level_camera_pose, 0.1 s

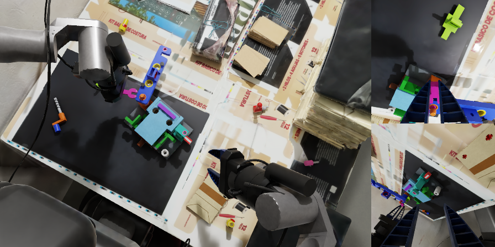R 68 793 66, -43 82 37, -3 40 -92, 46. L -200 856 294, 0 100 0, 18 0 98, 13. Camera 971, 0 98 22, 100 0 0
R517698267457582537497540408046 L450714324500600500518500598013

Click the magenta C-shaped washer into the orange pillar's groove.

L451714322500600500519500598000
